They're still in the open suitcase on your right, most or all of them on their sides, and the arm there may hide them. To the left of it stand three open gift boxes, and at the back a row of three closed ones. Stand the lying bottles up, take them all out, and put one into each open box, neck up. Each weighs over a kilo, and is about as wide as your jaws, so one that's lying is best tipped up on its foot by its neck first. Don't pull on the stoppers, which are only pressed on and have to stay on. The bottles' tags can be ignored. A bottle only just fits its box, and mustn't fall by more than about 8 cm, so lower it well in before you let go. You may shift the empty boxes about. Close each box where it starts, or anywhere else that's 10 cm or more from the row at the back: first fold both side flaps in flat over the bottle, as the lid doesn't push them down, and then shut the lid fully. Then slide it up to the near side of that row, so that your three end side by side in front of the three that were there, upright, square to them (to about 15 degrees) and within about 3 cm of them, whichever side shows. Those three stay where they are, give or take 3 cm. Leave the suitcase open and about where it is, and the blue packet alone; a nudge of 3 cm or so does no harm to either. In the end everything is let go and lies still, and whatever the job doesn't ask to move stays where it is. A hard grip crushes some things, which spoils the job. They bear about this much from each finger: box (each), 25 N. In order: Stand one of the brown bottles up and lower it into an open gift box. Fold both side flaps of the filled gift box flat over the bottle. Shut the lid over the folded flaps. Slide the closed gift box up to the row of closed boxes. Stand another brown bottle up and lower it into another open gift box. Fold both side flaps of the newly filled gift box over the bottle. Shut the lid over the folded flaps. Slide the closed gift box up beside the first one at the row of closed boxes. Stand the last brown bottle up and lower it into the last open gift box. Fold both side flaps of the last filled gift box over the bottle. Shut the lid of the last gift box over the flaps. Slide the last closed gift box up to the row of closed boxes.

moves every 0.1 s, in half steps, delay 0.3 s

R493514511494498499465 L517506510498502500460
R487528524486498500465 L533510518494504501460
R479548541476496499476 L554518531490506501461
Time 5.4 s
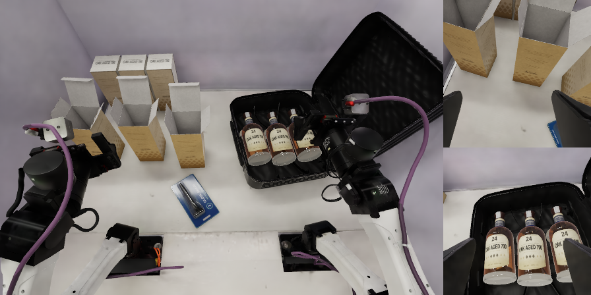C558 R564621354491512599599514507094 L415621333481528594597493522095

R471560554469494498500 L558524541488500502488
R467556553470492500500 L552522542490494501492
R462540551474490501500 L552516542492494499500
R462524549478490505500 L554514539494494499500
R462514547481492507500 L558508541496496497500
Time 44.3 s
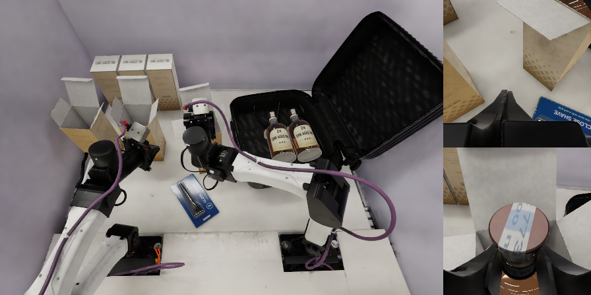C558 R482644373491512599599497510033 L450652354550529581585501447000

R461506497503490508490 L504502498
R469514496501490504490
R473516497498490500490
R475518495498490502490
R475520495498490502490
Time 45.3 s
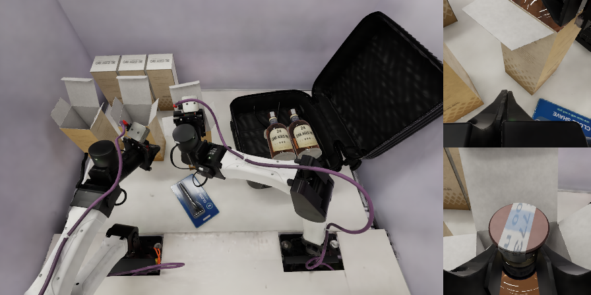C558 R475644376489510599599500511033 L450651354551529581585500447000

R477522495500490502490
R477522495500490502520
R477522495500490502520
R479520495498492502519
R487548492490492487500
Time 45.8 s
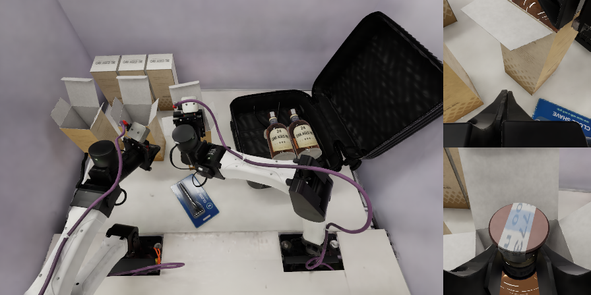C558 R475645376489510599599499512033 L450651353551528581585500447000

R491582493484494472500
R495592495481494466500
R500592498481496466500
R504592498481498466500
R506588499484500468500
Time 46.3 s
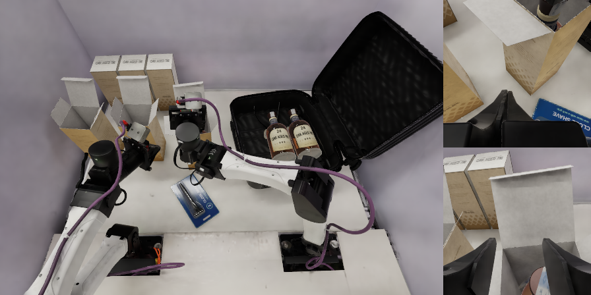C558 R472635376485500599598514514051 L450651353551528581585500447000

R506580499484502472500
R506558499489502477500
R507524495492502485500
R509496491495502493500
R509472479498500496500
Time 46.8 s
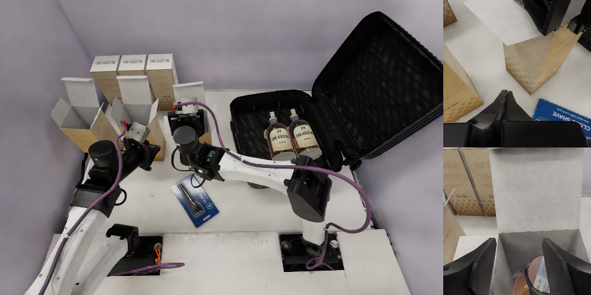C558 R471644375484506598599505516051 L450651353551528581585500447000

R512458466
R514456438499492496500
R517454415500484498500
R519456417502484502500
R526456418502482504500
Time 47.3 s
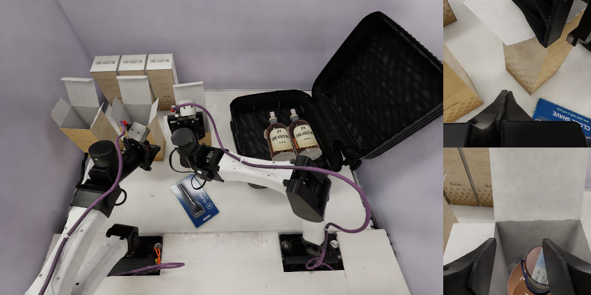C558 R471646373483510598599501517051 L450651353551529581585500447000

R528458422503478506500
R529464432501480506500
R546464454499472506460
R564464478497466504460
R582488497492458499460
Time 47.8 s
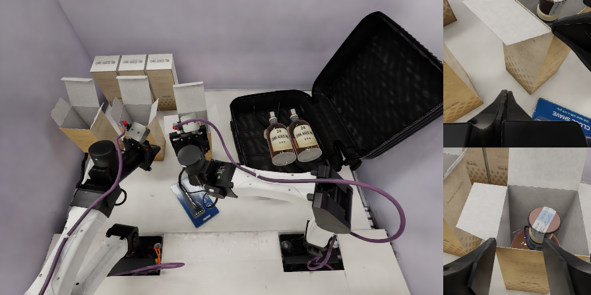C558 R474646357472513595596498529051 L450651353551529581585500447000

R584498513490454497487
R554496511492462499495
R535514504493460495500
R520522499495458495500
R526530501495458493500
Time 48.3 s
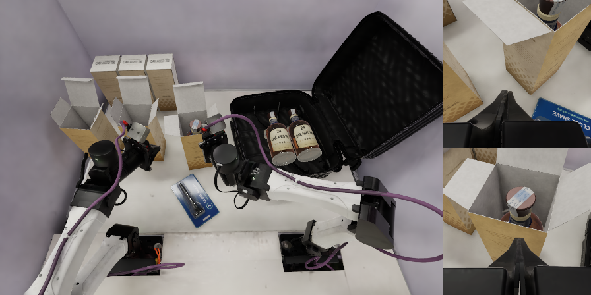C558 R488646355454519587588500547000 L450651353551529581585500447000

R525506505500470498500
R516488498502472502500
R509482495504474501500
R514484498506478501500
R521486505506482501500
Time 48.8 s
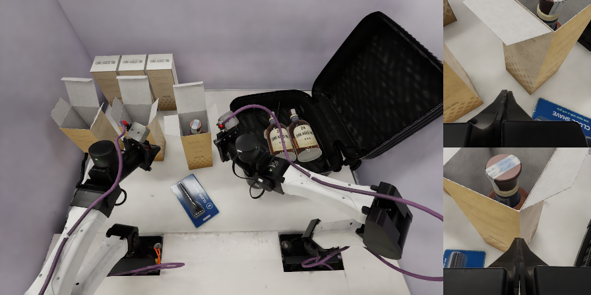C558 R495655357440528575578502562000 L450651353551529581585500447000

R519486504506484501500
R514480502508486501500
R514478502508486501500
R514480502508486501500
R515478504508490503500
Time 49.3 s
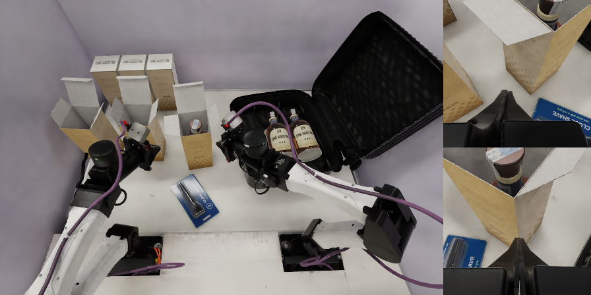C558 R497658357433532567571504570000 L450651353551529581585500447000

R512476502510492503500
R506470501510494503500
R506466501513496504500
R507464505513500504500
R509464507513500504500
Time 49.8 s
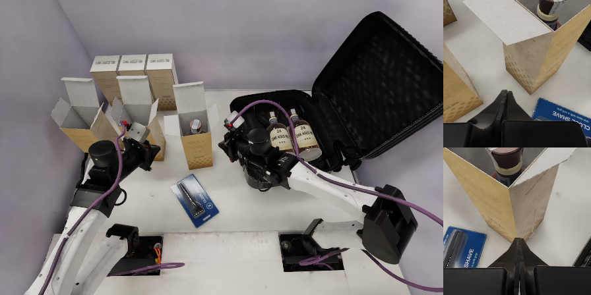C558 R499661357429534562567505574000 L450651353551529581585500447000

R507466507511502505500
R503476508508502503500
R499486504
R497492504
R496492502
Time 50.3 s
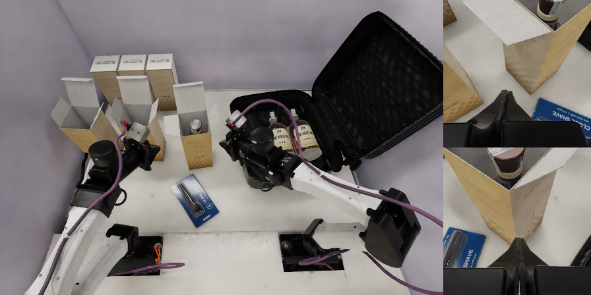C558 R500658356428531562566503575000 L450651353551529581585500447000

R496492502
R496494502
R498496502
hold
hold
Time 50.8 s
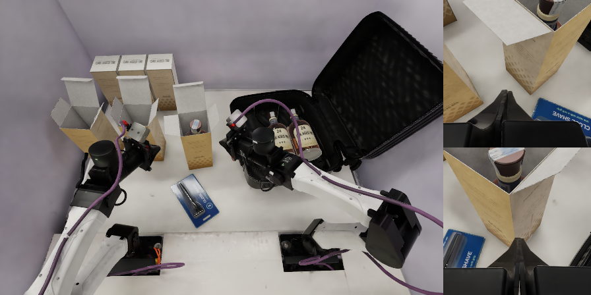C558 R500657357428530562566502575000 L450651353551529581585500447000

hold
R496498513 L505500509
R491498523 L512500519
R482496547 L527500539
R477494568 L536496558
R474488576 L540486572508494497500
R471486574502498504500 L536470578513492494500
R476470549504496503500 L532448578519492491500
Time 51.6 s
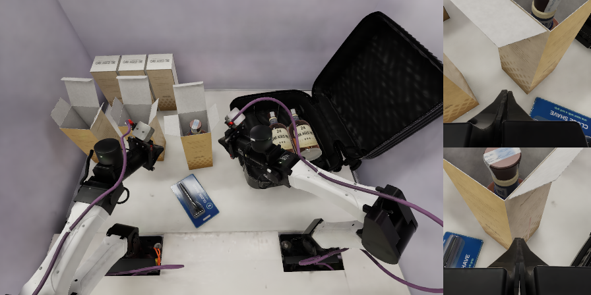C558 R499657360429530563567502574000 L454655355553532578583499444000

R482454531504496503500 L532432578523492491500
R489440511502496502500 L522412562523492491500
R493440505 L512404543519492493500
R498456500 L502398528517492494500
R501472496493496495500 L496402519513494494500
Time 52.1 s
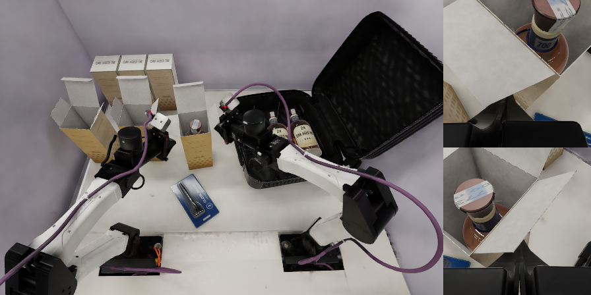C558 R495653372429528565568502573000 L462659366553536577583498444000

R501484492493496495500 L495424511505494495500
R499488492493496495500 L497438506
R491492489495498495500 L499448506
R480494488496498497500 L503454508
R470500488496498497500 L513468508
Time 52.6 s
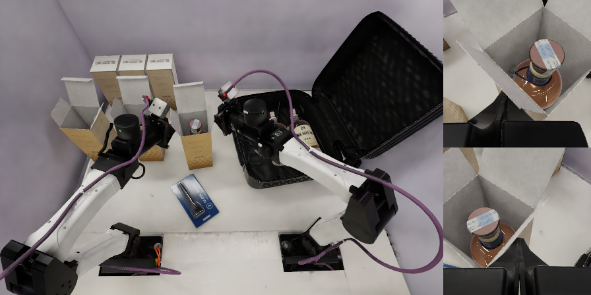C558 R493644373428526565568502574000 L463645369553528580583500444000

R462508485496498497500 L521476509
R462522487494498497500 L527482509
R466534488493500495500 L528482511502494498500
R471544492494502497500 L526492513504494498500
R471552492 L524500513505494495500
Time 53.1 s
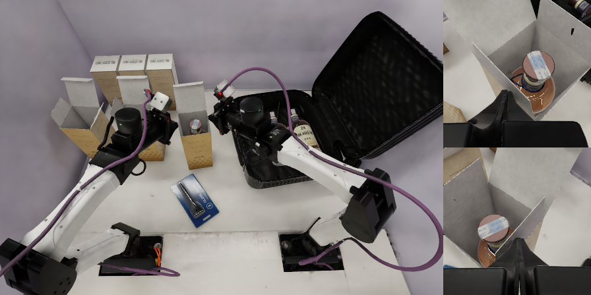C558 R490642371427525564566501575000 L466641369554530579583500444000

R475548493 L520514516507492495500
R483550492 L520532514507492495500
R491542495494502499500 L514534512505492495500
R496534497494502499500 L507538509500492498500
R498518496492502499500 L499538506492494501500
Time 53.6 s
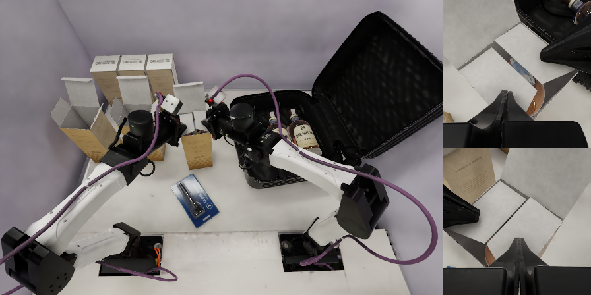C558 R485646370427526564566500575000 L472643369554529579582500443000

R499506494492500499500 L497538504488494504500
R501482494492500499500 L492524501489496506500
R503460496492500499500 L490508501489496506500
R503460496492500499500 L490500499487496506500
R503474494492500499500 L488492500489496506500
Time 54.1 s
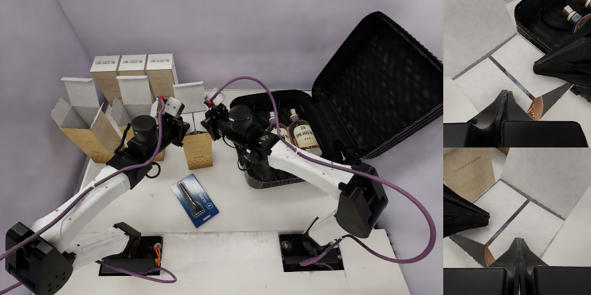C558 R484647370428526564566500575000 L474643370554522581583501444000

R505500489492500497500 L488488502490494503500
R505508489490500497500 L488482504494494503500
R505504491492500499500 L491476505496494501500
R505500491494500499500 L491470507
R503496494 L491464509
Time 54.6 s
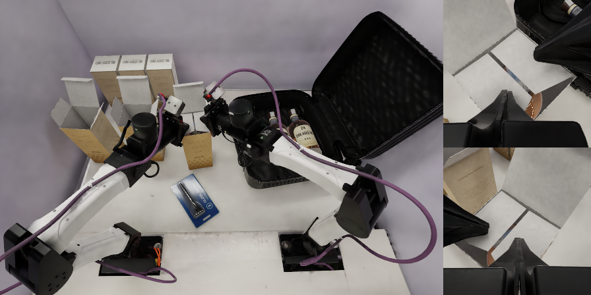C558 R484642370428526564566500575000 L474643370554527580583501444000

R501492494 L493468509
R500488498 L493472509504496498500
R500488498 L495478509
R500488498 L493478511504496498500
R500492498 L493478511504496498500
